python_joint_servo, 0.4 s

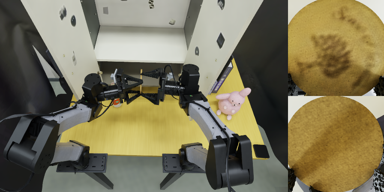R joints 9 63 35 11 -69 103, 250 -34 455, 22 97 -11, -50 1 -87, 89. L joints -21 71 25 45 55 -85, 245 -17 438, 23 -97 -1, -6 -2 100, 90. Camera -179 -22 1033, 54 -2 -84, 0 -100 2
right.servo_j([0.150, 1.104, 0.607, 0.192, -1.201, 1.798])
right.gripper.move(0.089)
left.servo_j([-0.363, 1.245, 0.445, 0.784, 0.968, -1.486])
left.gripper.move(0.090)

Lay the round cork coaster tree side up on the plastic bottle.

right.servo_j([0.150, 1.104, 0.607, 0.193, -1.203, 1.798])
right.gripper.move(0.094)
left.servo_j([-0.365, 1.242, 0.445, 0.791, 0.966, -1.484])
left.gripper.move(0.085)
